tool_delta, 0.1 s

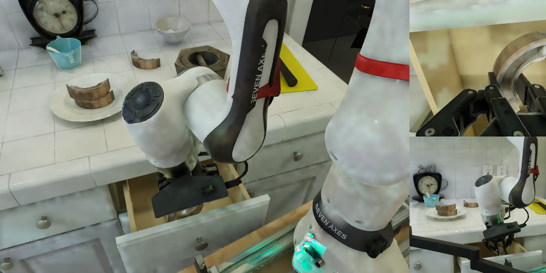R -11 596 442, 23 95 23, -95 27 -17, 27. Camera 714, 1 69 73, 100 -1 0

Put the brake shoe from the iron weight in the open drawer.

R515523546498505501473
